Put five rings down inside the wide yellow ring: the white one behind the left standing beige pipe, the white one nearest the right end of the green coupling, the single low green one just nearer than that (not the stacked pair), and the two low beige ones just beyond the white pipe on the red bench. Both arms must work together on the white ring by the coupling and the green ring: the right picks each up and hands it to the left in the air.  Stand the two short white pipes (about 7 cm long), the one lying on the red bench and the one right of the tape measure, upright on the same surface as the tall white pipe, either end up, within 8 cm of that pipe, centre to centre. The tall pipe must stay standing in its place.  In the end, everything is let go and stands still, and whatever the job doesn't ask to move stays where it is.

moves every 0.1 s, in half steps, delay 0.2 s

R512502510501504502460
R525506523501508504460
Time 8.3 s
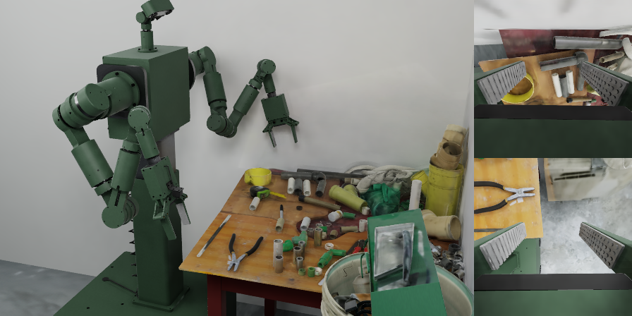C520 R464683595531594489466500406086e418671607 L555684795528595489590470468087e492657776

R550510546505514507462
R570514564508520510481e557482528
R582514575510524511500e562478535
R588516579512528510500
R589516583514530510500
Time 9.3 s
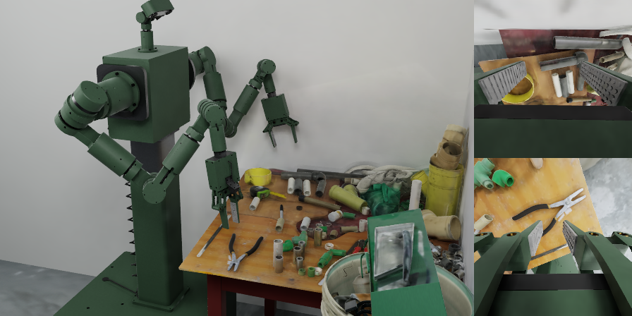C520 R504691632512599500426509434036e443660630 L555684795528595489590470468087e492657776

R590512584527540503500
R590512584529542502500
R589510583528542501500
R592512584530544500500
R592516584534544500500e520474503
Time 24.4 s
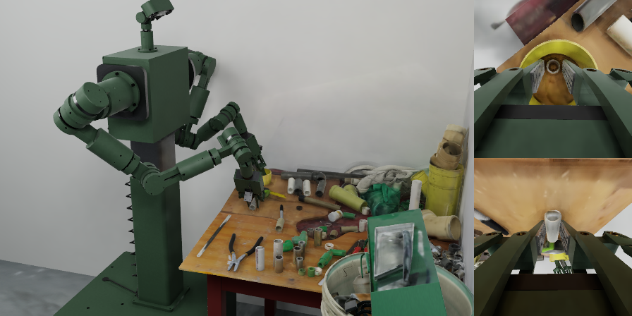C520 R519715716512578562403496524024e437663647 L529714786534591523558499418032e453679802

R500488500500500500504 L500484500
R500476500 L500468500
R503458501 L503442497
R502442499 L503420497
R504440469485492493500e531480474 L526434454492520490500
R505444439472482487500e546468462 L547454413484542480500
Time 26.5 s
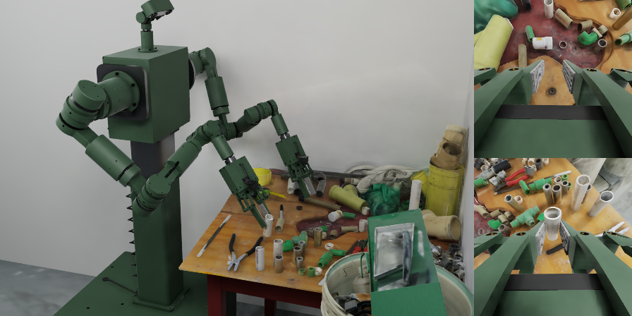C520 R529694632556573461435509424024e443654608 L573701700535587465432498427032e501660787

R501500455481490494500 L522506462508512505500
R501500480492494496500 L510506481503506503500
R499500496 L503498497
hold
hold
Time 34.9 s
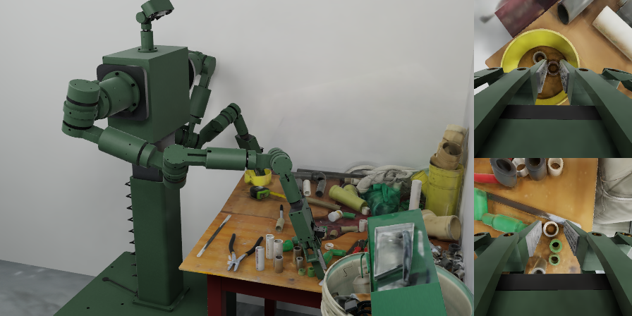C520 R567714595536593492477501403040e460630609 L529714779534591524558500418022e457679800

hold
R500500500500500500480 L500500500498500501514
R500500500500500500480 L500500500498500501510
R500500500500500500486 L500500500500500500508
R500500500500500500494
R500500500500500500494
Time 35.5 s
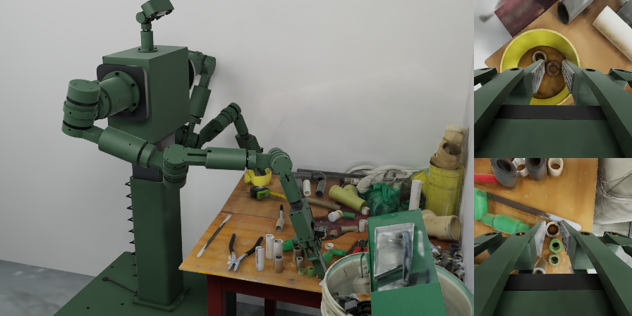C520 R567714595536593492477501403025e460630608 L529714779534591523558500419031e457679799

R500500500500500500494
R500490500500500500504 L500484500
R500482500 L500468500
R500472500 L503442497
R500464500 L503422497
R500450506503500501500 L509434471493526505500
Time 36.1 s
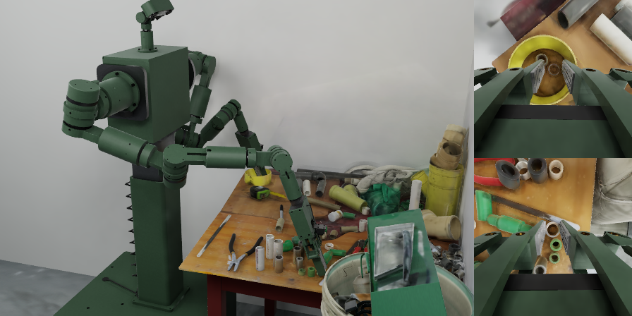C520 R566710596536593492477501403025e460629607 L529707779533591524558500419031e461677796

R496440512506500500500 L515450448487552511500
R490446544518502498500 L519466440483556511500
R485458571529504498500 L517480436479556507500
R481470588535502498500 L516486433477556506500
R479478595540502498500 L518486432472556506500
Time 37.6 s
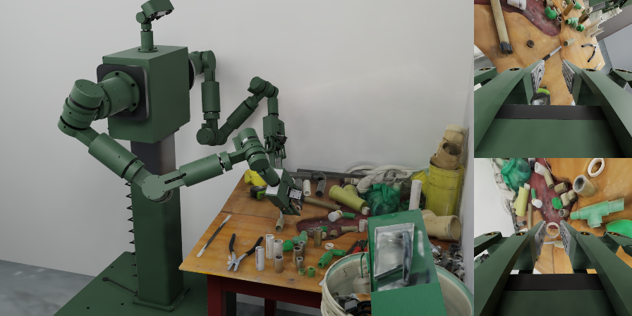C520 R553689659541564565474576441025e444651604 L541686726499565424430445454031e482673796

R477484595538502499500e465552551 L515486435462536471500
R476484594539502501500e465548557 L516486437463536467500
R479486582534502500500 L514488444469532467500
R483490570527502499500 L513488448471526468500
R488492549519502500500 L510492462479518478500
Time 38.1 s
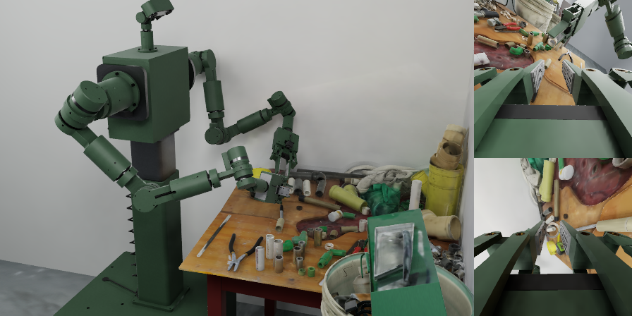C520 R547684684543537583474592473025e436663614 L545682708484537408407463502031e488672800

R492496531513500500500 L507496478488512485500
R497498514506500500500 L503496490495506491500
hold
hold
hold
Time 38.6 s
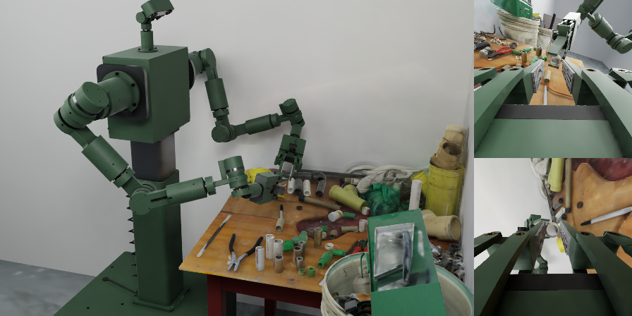C520 R545683691544528586474595483025e432667620 L546680703479529407404476515031e493670800

hold
L496506489501500502510
L490510478500500500510
L488510472500500500507
L487512469
L491508476
L493502481
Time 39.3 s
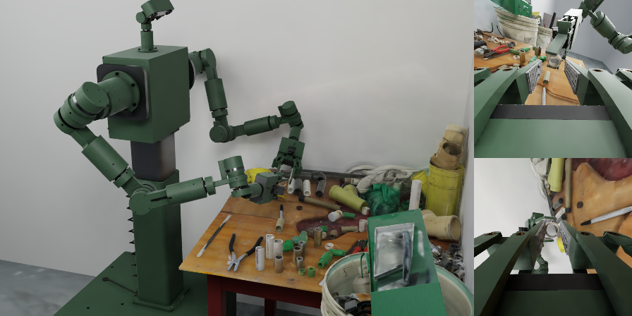C520 R545683691544528586474595483025e432667620 L544683697479529407404476514040e492670798

L496500482
L496502484
L499500492
hold
hold
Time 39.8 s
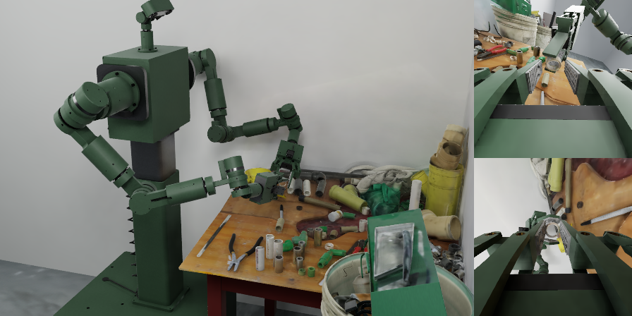C520 R545683691544528586474595483025e432667620 L543683693479529407404476514040e491669796

hold
L500500500500498500479
L500500500500498500479
L499500498500500500487
L500500500500500500494
L500500500500500500494
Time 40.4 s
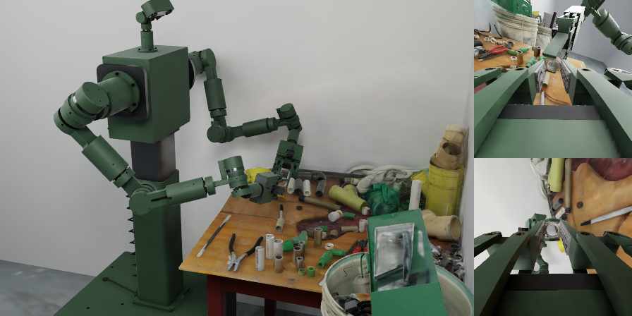C520 R545683691544528585474595483025e432667620 L543683693479529407404476514025e490669795

L500500500500500500494
L500500500500500500504
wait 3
R500500500500500500514
R500500500500500500509
R500500500500500500506
hold
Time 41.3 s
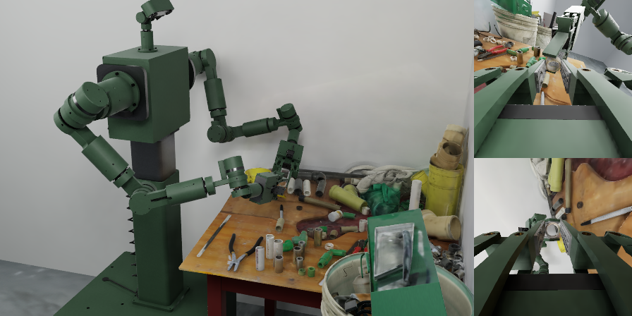C520 R545683691544528585474595483033e432667620 L543683693479529407404476514025e490669796

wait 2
R498498490 L502500512
R494496479 L502502525
R494492460496502501500 L501506549506496500500
R493490445494504502500 L499508568515492499500
R501494421479514512500 L488516585532480501500
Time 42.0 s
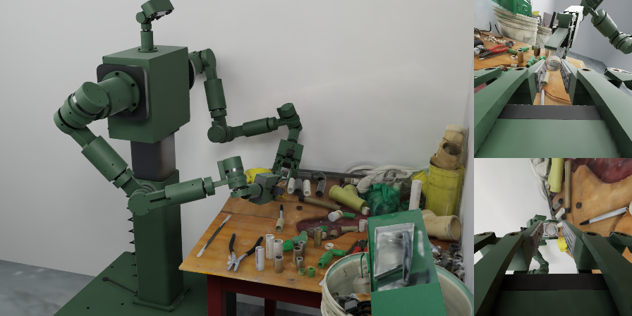C520 R544682687544529585473595482033e432667617 L543683699480531407404476513025e488671798

R507498402463524520500 L478520599548470504500
R510498397459526521500 L472520599551468507500
R510500392457526522500 L472520604551468507500
R510498392456526524500 L472518604552470509500
R511498396458526524500 L472516599552472513500
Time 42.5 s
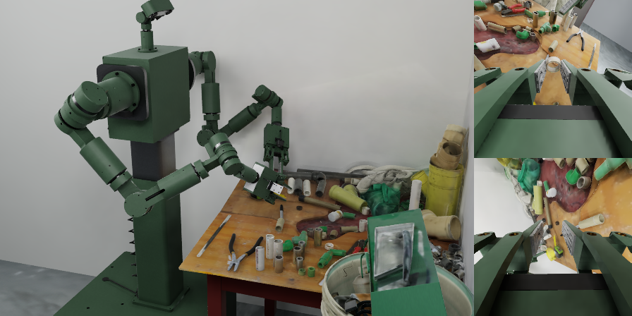C520 R545682661551561561451578461033e435661606 L537689726499567426407473476025e482675801

R513496393456526524500 L473516601552472515500
R511498394457526528500 L473516603551474518500e533480469
R511498396459526528500e568430518 L473514601552476520500e536476466
R510500399461526527500e563432533 L473512597551476522500
R509520401459524528500 L475514601552478526500
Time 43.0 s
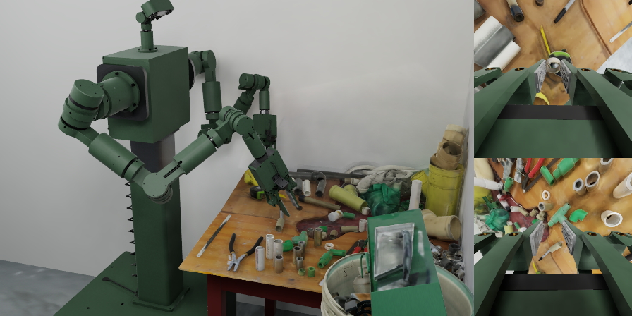C520 R547683631540590517424543452033e450644603 L529695755499595470422480440025e488671797

R509536401460522529500 L473516601552480526500
R506544417466520525500 L474514592547484525500
R503548433473516520500 L477512583543488525500
R501538455484510514500 L485508559531492516500
R501524474490506508500 L490506538520494510500
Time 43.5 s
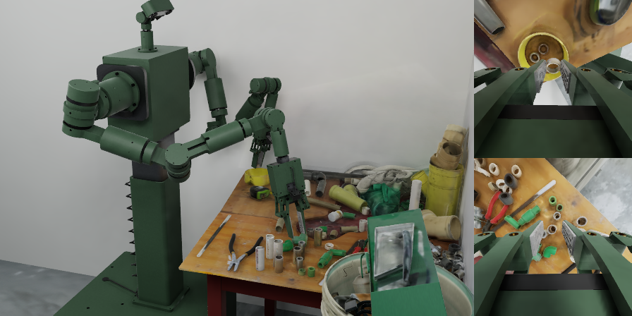C520 R549693607516597479409506460033e462629614 L521699781476596514437496423025e494667793

R502514493495504504500 L495504517510496505500
R501504502
hold
Re499498492
Re498498490
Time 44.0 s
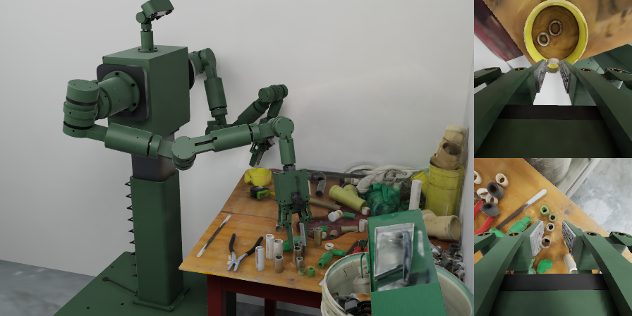C520 R549696604512596474407502462033e465628623 L520700786472593522439500421025e494666791

Re498498490
R498512488 L500502500
R496524478 L501504502501500504500
R493540464501498502500 L499510503502500506500
R491552450 L500514500504500505500
R493550462 L498518501504500505500
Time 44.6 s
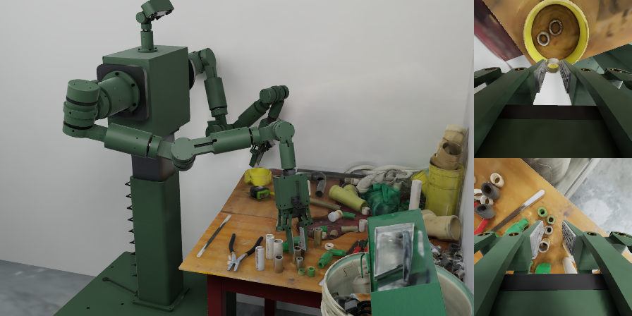C520 R548701599512596475408501461033e464629622 L520701786470593522439500420025e494666791

R497544480503500501500 L499520503504498505500
R499534492 L499520503
R499524496 L500520500
R499514498 L500522500e486504497
R500508500 L500522500e485504495
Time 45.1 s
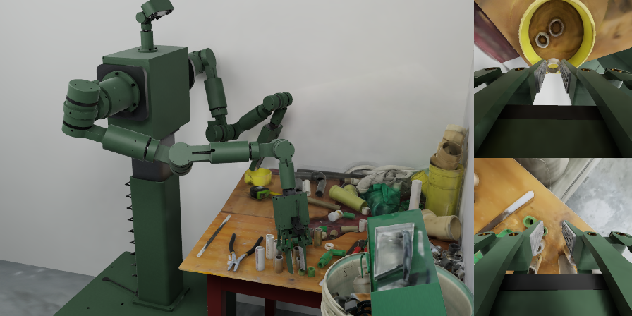C520 R548712594512596476408501461033e463632619 L520706786467591525440500420025e494667792

R495504498 L498520501
R492502495 L498520501
R487502488 L498516501
R481502483 L500514500
R482502485 L500512500
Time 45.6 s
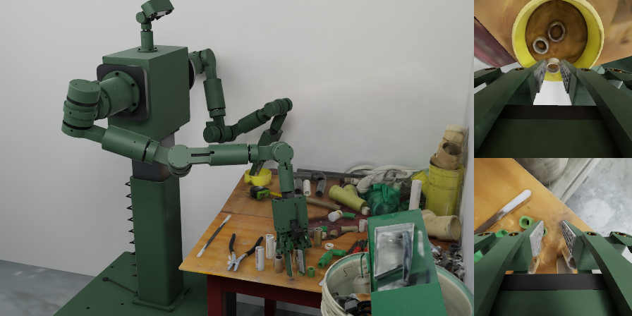C520 R546712592512596476408501461033e461634618 L520711786467591525440500420025e491668792

R485502488 L498508501
R493498492 L500506500
R497496497 L500508500
R504490505 L500508500
R510484509 L500506500
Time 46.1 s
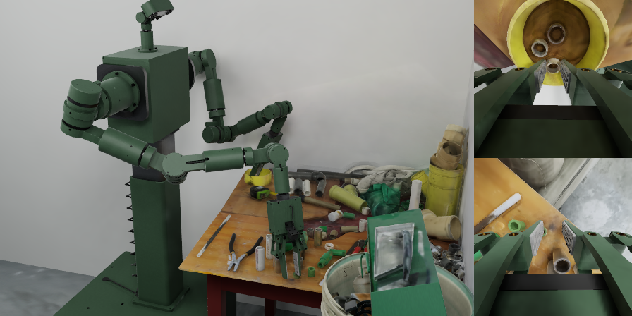C520 R543712590511596476408501461033e460636615 L520714786467591525440500420025e490669792

R520488514 L501506502e490500491
R526494518 L501506502e490500489
R515496512 L497504499
R503498503
hold
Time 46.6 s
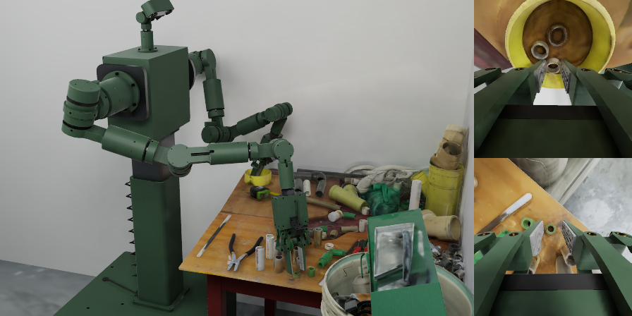C520 R547710593511596476408501461033e462632618 L520715786467591525440500420025e489669792

hold
hold
R502504499498494501500
R503506501498488501500
R500512500501490502500
R499516498
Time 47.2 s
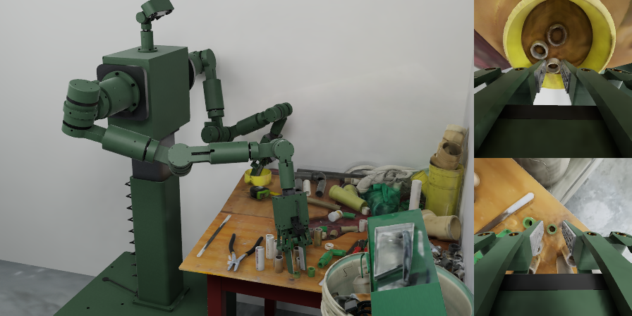C520 R548711593512596476410501457033e462632619 L520715786467591525440500420025e489669792

R501516497
R502516499
R500508500
hold
hold
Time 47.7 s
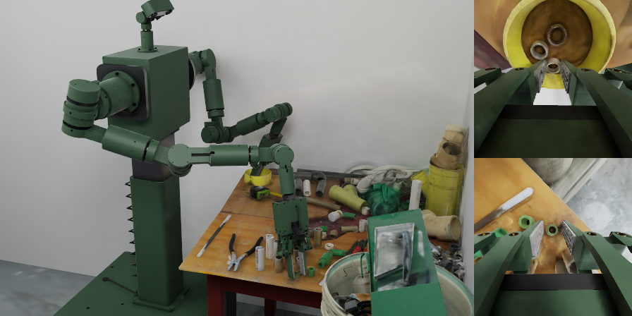C520 R548714593512596476410500456033e462632619 L520715786467591525440500420025e489669792

hold
R500500500500498500479 L500500500500500500514
R500500500500498500479 L500500500500500500510
R500502500500500500487 L500500500500500500508
R500500500500500500494
R500500500500500500494
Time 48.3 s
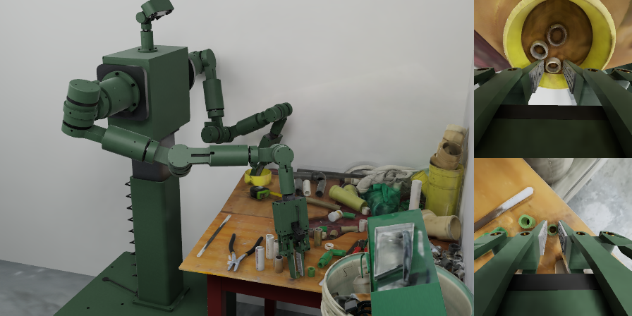C520 R548714593512596476411500455019e462632619 L520715786467591525440500420034e489669791

R500500500500500500494
R500486500500500500504 L500482500
R499474503 L500464500
R499452504 L503436497497500499500
R498434507 L504410494
R500424536512494491500 L520430448472512493500
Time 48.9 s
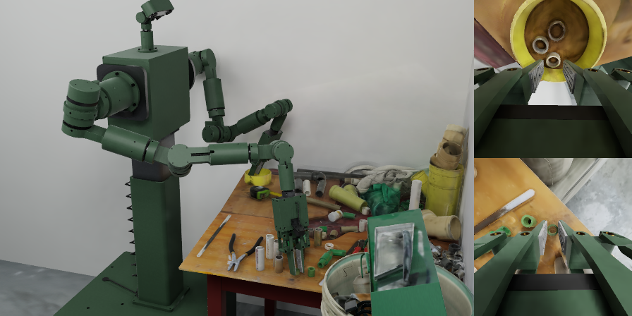C520 R547708593512596476411500455019e462633617 L520707786466591525440499420034e491667789

R502420565522490486500 L535456402446522485500
R499434592531484480500 L536468393440522486500
R501448614538480476500 L536476393440524486500
R497470622544480474500 L534478394440524486500
R496486631546478473500 L534478394440522486500
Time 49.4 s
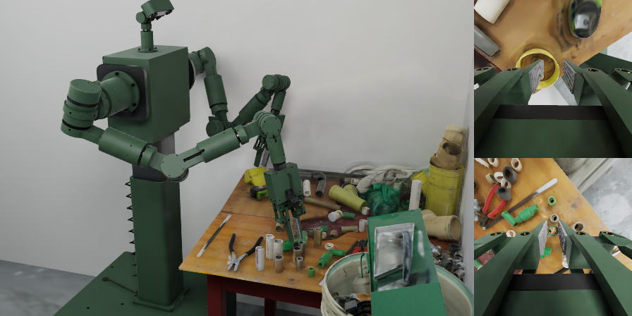C520 R547690614527596501418524448019e456640613 L528694763478597487425475439034e494661783

R496496631546478473500e449576529 L534478394440522486500
R496500629544478474500e448572540 L532478399440524486500
R494500632544478474500 L531478402440524486500
R493498634546478473500 L532480399440522486500
R493494634546478473500 L531480402440522486500e500516530
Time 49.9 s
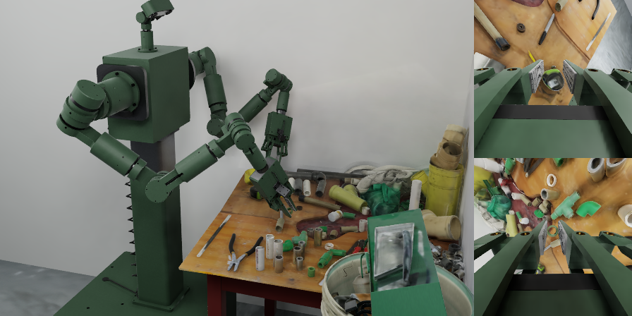C520 R547687650545575548442566452019e444658619 L537687734482576438410461479034e492662783

R492492632546478475500 L529478404440524488500e512512532
R493490624542478476500 L528482411445522488500
R493488611539480478500 L528482418449520489500
R496488582529486485500 L519486440463514492500
R497492552518492491500 L513490466477508495500
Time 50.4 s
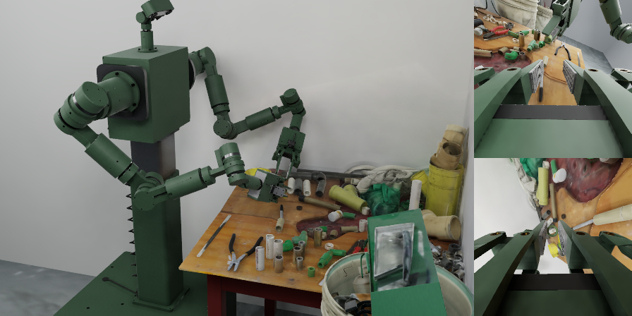C520 R545684685546536581470592476019e434667629 L545682707472535411405474519034e495663788

R500496523509496495500 L507496483489504498500
R499500504
hold
hold
hold
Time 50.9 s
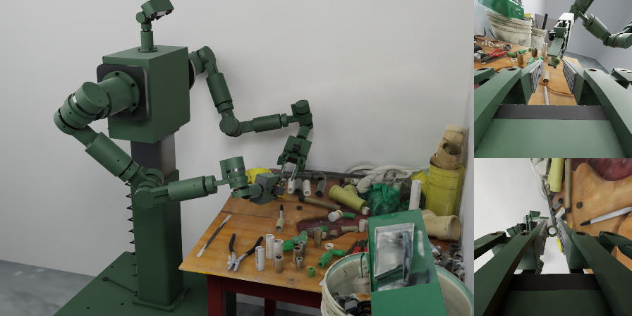C520 R545683691544528585474595483019e434668633 L547680703470527408406478524034e498661789

L494506489
L486512478
L481514471
L482514468
L487508475
L491504480
L496502482
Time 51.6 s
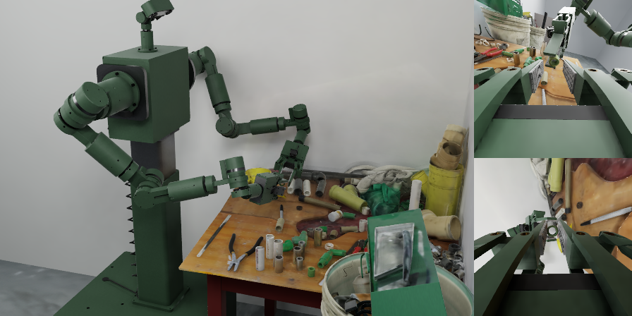C520 R545683691544528585474595483019e434668633 L543683696470527408405478524034e496662786

L496500482
L497500491
hold
hold
hold
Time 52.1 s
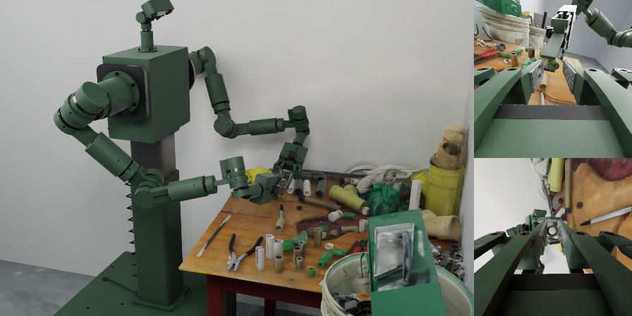C520 R545683691544528585474595483019e434668633 L542684693470527408406478524034e495661785

L500500500502500499478
L500500500502500499478
L500500500500500500486
L500500500500500500494
L500500500500500500494
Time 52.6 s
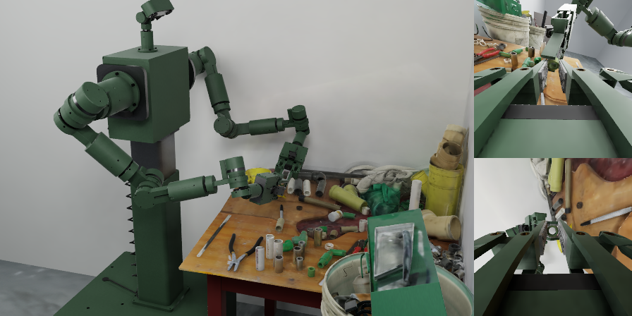C520 R545683691544528585474595483019e434668633 L542684693470527409405478524019e495661785

L500500500500500500494
L500500500500500500504
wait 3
R500500500500500500518
R500500500500500500518
R500500500500500500514
hold
hold
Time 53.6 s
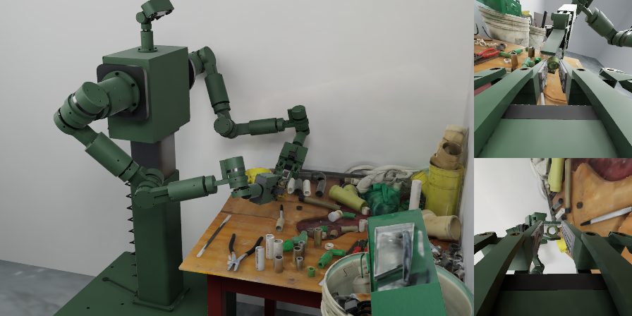C520 R545683691544528585474595483035e434668633 L542684693470527409405478524019e495662785

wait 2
R498498488 L502500512
R494494479 L507502525
R496494459493500498500 L506506551507494502500
R497494444486500497500 L500508572516488503500
R513502436466500493500 L487516588532474507500
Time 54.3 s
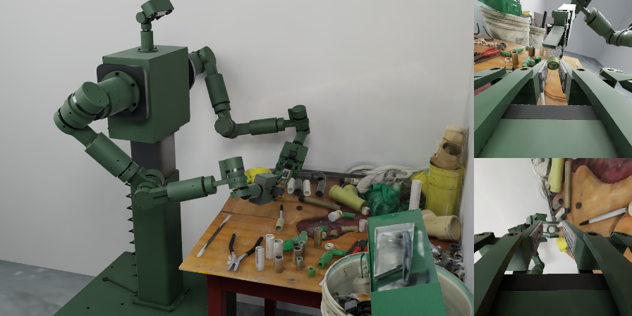C520 R544682687544529585475595480035e435667630 L543684699472529409405477522019e492663785

R529512432449498489500 L475520601545462512500
R535514432444498486500 L467520603549460512500
R535514432442498487500 L467520603549460512500e443520501
R535512432442498487500e528470465 L469518603549460512500e460520512
R534510435444498486500e523472468 L467520603549462512500
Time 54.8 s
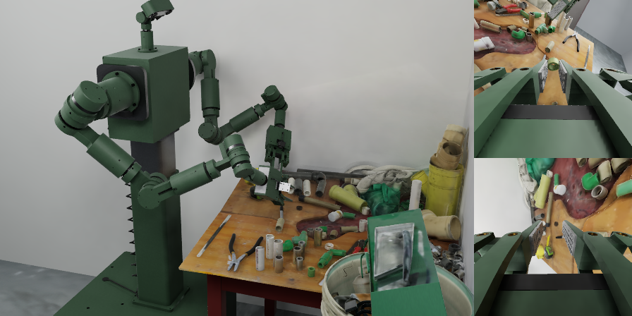C520 R551685669547559566484579440035e440662622 L537689726495563422408467479019e478668784

R532514431442498487500 L467518603548462510500
R533512433442498487500 L468516601546462511500
R536512434442496487500 L469516603547460513500e511510517
R535512432442496487500 L470516604549460512500e516510522
R530510440449498489500 L471516597546466509500
